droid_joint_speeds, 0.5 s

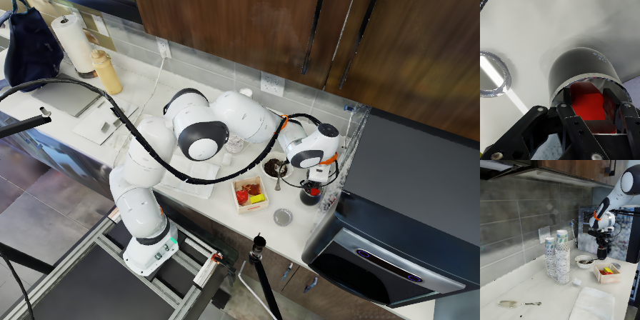R joints -26 29 -14 -107 2 137 74, 487 -422 99, -4 -9 -99, 91 -42 0, 40. Camera -139 -475 1106, 47 31 -82, 56 -83 0

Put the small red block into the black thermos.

[0.02, 0.00, -0.01, -0.01, -0.02, 0.01, 0.02, 0.38]
